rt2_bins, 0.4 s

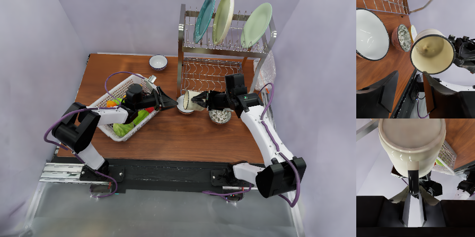R 279 -115 252, 40 60 -70, -89 6 -46, 14. L 309 -15 166, 40 -90 -18, -25 -30 92, 43. Camera -158 -35 916, 46 0 -89, 3 -100 2

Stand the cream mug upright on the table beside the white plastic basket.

0 128 128 128 128 128 129 253 128 128 129 128 128 128 128
